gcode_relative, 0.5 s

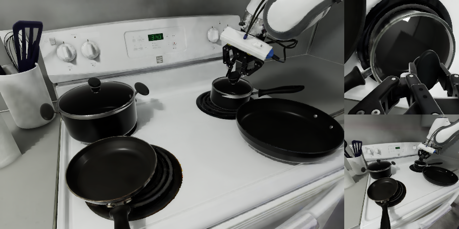R 689 49 116, 33 0 -94, 86 42 30, 35. Camera 182 568 398, 75 -40 -53, -49 -87 -2

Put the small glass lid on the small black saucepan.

G91 G1 X2.1 Y0.2 Z-1.6 A-0.1 B1.5 C0.1 S0.0
